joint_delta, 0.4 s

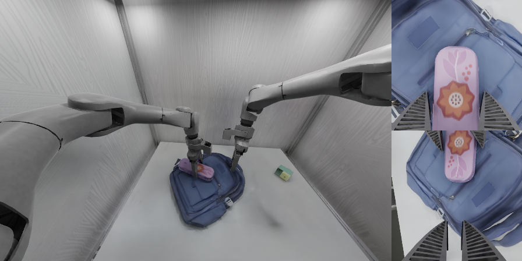R joints 65 -38 -133 -93 64 -49 60, 433 -176 178, -29 17 -94, 90 -28 -33, 25. L joints -40 26 107 -94 -26 41 -61, 478 8 105, -7 -13 -99, -93 36 2, 98. Base. Camera 45 26 675, 83 0 -55, -1 -100 0

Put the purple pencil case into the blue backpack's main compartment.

R500500500500500500500502 L500498500502499496499483 B500500500
